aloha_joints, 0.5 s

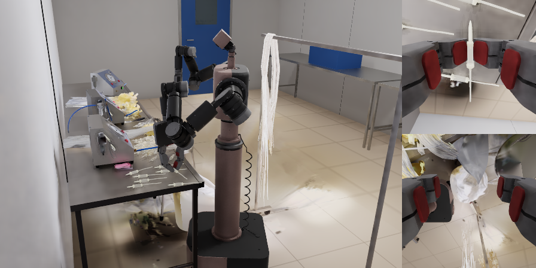R joints -31 63 -123 117 75 -137 -112, 346 -434 124, 4 -1 -100, -2 -100 1, 106. L joints -139 -74 143 -124 -70 129 -37, 281 323 40, -9 2 -100, -82 -57 6, 9. Torso joints 0. Base. Camera 60 1975 841, 5 -94 -34, -100 -5 0
[-2.423, -1.292, 2.503, -2.172, -1.228, 2.244, -0.652, 0.09, -0.543, 1.100, -2.148, 2.050, 1.312, -2.395, -1.955, 1.00, 0.000, 0.000, 0.000, 0.000]

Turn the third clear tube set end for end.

[-2.420, -1.380, 2.524, -2.164, -1.266, 2.295, 0.327, 0.09, -0.543, 1.100, -2.148, 2.050, 1.312, -2.395, -1.955, 1.00, 0.000, 0.000, 0.000, 0.000]
